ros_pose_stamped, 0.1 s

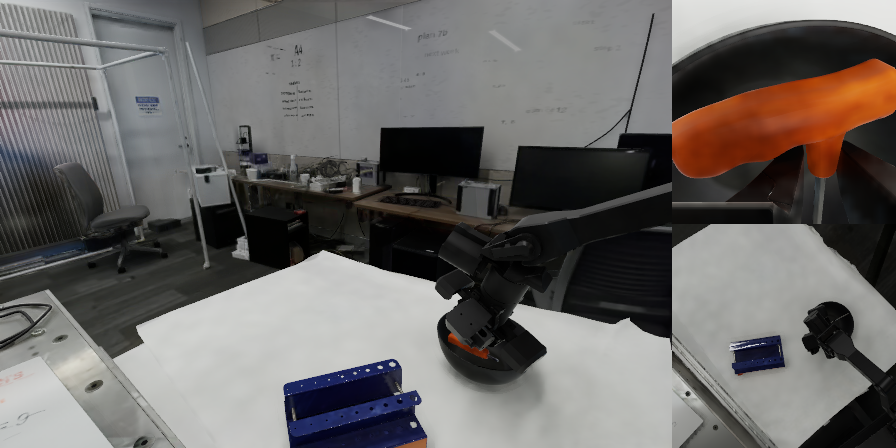R 462 7 77, 33 -21 -92, 92 -17 37, 11. Camera 250 522 475, 71 -63 -32, -67 -74 -3
pose: {position: {x: 0.4616, y: 0.0071, z: 0.0772}, orientation: {x: 0.761, y: 0.617, z: 0.064, w: 0.187}}
gripper: {position: 0.0107}

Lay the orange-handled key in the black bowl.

pose: {position: {x: 0.4623, y: 0.0079, z: 0.0721}, orientation: {x: 0.761, y: 0.617, z: 0.064, w: 0.189}}
gripper: {position: 0.0000}
